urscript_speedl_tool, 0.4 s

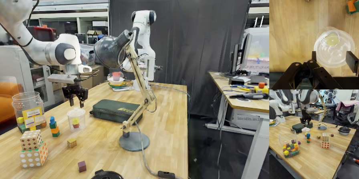R -294 333 753, 2 100 -1, -95 2 32, 57. Camera 479, 0 31 95, 100 -2 0

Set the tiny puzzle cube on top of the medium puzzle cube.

speedl(in_tool([0.116, -0.067, 0.064, 0.00, -0.01, 0.34]), a=5)
rq_move(91)
